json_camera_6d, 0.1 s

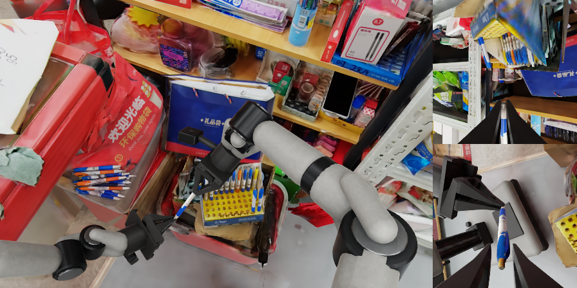R -37 100 827, -53 68 51, 39 -34 86, 20. L -108 184 881, 71 -22 67, -59 -71 38, 5. Camera 970, 2 -49 -87
{"right": {"position": [-0.037, 0.100, 0.827], "rotation": [-0.752, -0.653, 0.085, 0.389, -0.336, 0.858], "gripper": 0.020}, "left": {"position": [-0.108, 0.184, 0.881], "rotation": [-0.395, 0.664, 0.634, -0.587, -0.714, 0.382], "gripper": 0.005}}

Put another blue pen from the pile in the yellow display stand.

{"right": {"position": [-0.036, 0.100, 0.828], "rotation": [-0.752, -0.655, 0.081, 0.384, -0.334, 0.861], "gripper": 0.016}, "left": {"position": [-0.108, 0.184, 0.881], "rotation": [-0.394, 0.665, 0.634, -0.588, -0.713, 0.382], "gripper": 0.000}}
